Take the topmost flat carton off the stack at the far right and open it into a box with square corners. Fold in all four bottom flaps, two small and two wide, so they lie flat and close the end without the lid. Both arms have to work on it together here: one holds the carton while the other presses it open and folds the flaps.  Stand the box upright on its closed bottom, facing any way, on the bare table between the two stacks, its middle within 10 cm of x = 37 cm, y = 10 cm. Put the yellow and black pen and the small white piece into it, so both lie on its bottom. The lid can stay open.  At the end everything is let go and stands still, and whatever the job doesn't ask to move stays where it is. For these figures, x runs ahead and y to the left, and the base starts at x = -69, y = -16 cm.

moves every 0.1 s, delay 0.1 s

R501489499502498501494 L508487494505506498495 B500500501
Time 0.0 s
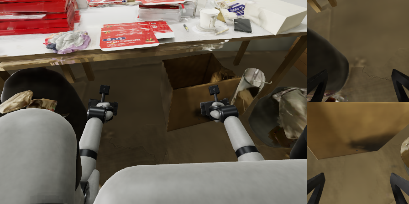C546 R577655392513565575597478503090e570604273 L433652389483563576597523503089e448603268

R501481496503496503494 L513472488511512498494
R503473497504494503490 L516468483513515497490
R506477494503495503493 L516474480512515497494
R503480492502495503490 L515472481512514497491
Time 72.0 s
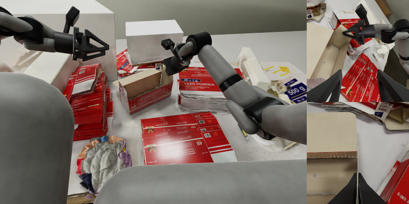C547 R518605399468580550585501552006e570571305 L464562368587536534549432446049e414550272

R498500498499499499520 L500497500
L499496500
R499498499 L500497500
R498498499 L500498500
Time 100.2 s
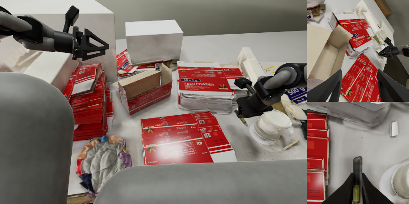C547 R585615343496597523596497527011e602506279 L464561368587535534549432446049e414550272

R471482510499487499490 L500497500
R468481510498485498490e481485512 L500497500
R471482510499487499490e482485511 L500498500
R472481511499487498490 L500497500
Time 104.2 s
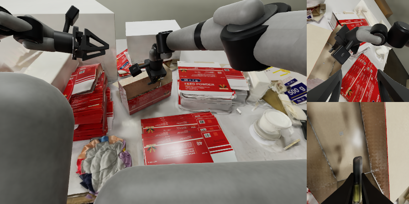C547 R503615390492598516465482592011e541527309 L464561368587535534549432446049e414550272

R498524501 L500498500
R496519499 L500498500
R495512501 L500497500
R498503503501499501514 L500497500
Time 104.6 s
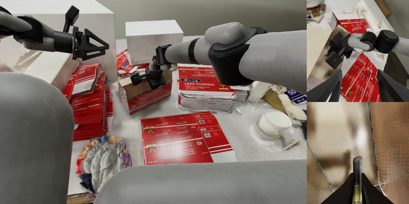C547 R504626390493598516465482592011e539533309 L464561368587535534549432446049e414550272

R497497503501500501510 L500497500
R497493503501500501508 L500498500
R498494502 L500497500
R498494502 L500497500
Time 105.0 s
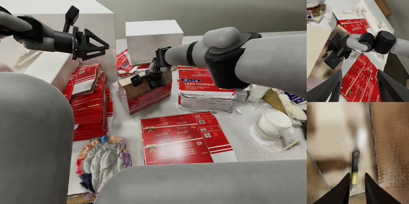C547 R503627390492598516464482592020e538533309 L464561368587535534549432446049e414550272

R498494502 L500497500
R498470503 L500497500
R499447502 L500497500
R502431505502500499505 L500498500
R510432506501501497505 L500498500
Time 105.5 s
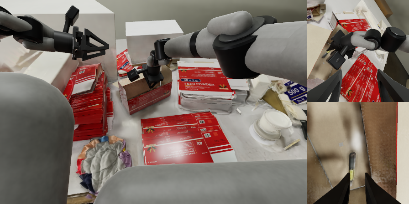C547 R500612390489598517463480591022e541525308 L464561368587535534549432446049e414550272

R510449503500502498509 L500497500
R505461500500501499506 L500497500
R503479498 L500497500
R502492498 L500498500
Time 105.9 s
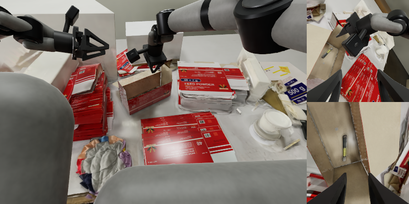C547 R502596391491598519463479591030e543515306 L464561368587535534549432446049e414550272

R502498497 L500497500
R502499497 L500497500
R502498498 L500497500
R501498498 L500497500
R501498498 L500498500
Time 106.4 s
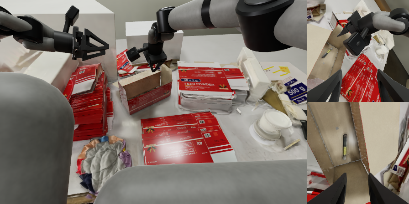C547 R502596391491598518463480591030e543514306 L464561368587535534549432446049e414550272

R501498499 L500498500
R501498500 L500497500
R501497500 L500497500
R501497500 L500497500
R500497500 L500498500
R500497500 L500497500
R500497500 L500497500
R500497500 L500497500
R500498500 L500498500
R500498500 L500497500
R500497500 L500497500
R500497500 L500497500
R500497500 L500498500
R500498500 L500497500
R500498500 L500497500
R500497500 L500497500
R500497500 L500498500
R500497500 L500497500
R514496494499505502500 L500497500
R527496487499510503500 L500497500
